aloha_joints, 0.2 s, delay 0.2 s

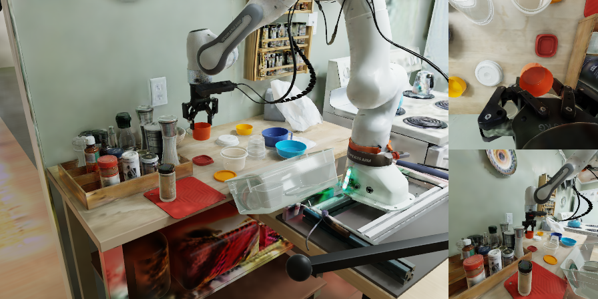R joints 13 19 15 -118 -7 136 32, 522 275 108, 0 0 -100, 0 100 0, 73. Camera -598 973 572, 75 -54 -39, -58 -81 0
[0.232, 0.326, 0.261, -2.057, -0.125, 2.379, 0.563, 0.83]

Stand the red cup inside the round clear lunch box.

[0.232, 0.133, 0.300, -2.251, -0.065, 2.388, 0.570, 0.37]
